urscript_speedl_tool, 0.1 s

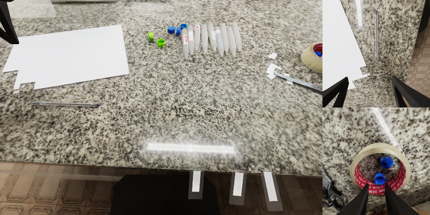R 421 222 268, 0 100 -2, 62 1 79, 27. L -237 139 170, 0 100 1, -4 1 -100, 69. Base. Camera 258, 0 87 50, 100 -1 0

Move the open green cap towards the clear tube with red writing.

speedl(in_tool([0.125, -0.029, -0.078, -0.03, 0.00, 0.05]), a=5) # right
rq_move(189) # right
speedl(in_tool([0.000, 0.000, 0.000, 0.00, 0.00, 0.00]), a=5) # left
rq_move(78) # left
set_base([0.000, 0.000, 0.00])
